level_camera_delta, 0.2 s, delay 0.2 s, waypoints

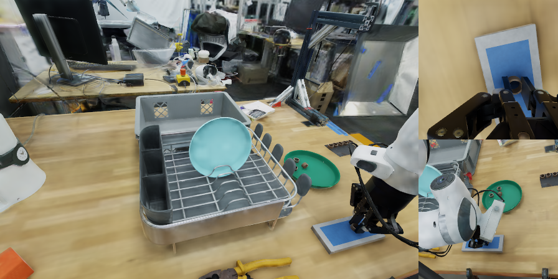R 395 449 288, 0 100 1, 3 1 -100, 19. Camera 480, 3 58 81, 100 -5 0

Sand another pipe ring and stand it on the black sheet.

R434504476498501500481
